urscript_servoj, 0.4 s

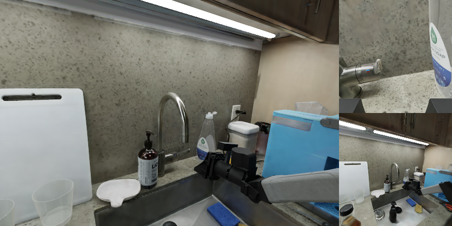R joints -5 156 117 33 -9 14, 726 -30 34, 99 7 -9, 4 -96 -26, 26. Camera 305 397 401, 82 -53 -22, -54 -84 4
servoj([-0.0948, 2.7184, 2.0483, 0.5822, -0.1632, 0.2519])
rq_move(164)

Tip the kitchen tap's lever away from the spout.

servoj([-0.0715, 2.3148, 1.7478, 0.4409, -0.0979, 0.0672])
rq_move(165)
